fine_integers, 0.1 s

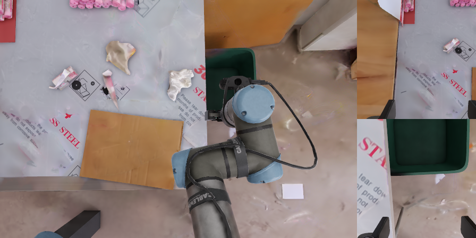R 505 -338 542, 0 -1 -100, -1 -100 1, 87. L 377 377 875, 47 1 -88, 2 -100 0, 88. Camera 448 -206 1320, 7 3 -100, 0 -100 -3
50526,-33761,54184,31295,-116,11,8742,37665,37665,87541,-30442,-347,-7623,8759

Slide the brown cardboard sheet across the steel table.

48914,-26467,53759,31210,-495,-126,8760,37666,37666,87546,-30441,-346,-7624,8760
